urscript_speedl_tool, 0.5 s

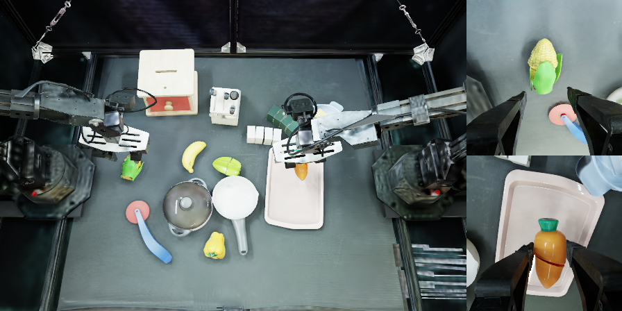R 171 813 335, -1 99 15, 99 -2 15, 33. L -262 814 342, 0 100 1, 99 0 -11, 47. Camera 900, 1 92 40, 100 -1 0

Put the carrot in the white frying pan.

speedl(in_tool([-0.014, -0.126, -0.027, 0.13, -0.03, -0.91]), a=5) # right
rq_move(164) # right
speedl(in_tool([0.000, 0.000, 0.000, 0.00, 0.00, 0.00]), a=5) # left
rq_move(57) # left
